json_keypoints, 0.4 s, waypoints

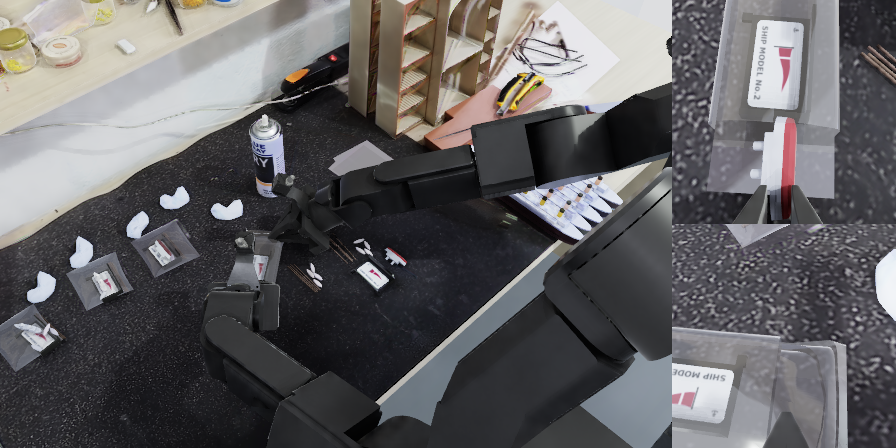R 553 178 21, 55 59 -59, 72 -69 -1, 0. L 478 288 25, 46 -48 -75, -72 -69 0, 10. Camera -66 626 920, 48 -45 -75, -69 -72 0
{"right": {"points": [486.6, 107.5, 91.4, 545.5, 185.1, 20.6, 560.0, 171.3, 20.4]}, "left": {"points": [423.2, 345.4, 115.0, 467.0, 277.7, 25.0, 488.7, 298.4, 24.9]}}

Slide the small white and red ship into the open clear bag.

{"right": {"points": [485.2, 107.3, 89.0, 543.7, 183.2, 16.0, 558.1, 169.3, 15.9]}, "left": {"points": [431.8, 337.0, 115.8, 477.4, 271.4, 25.3, 495.7, 288.9, 25.3]}}
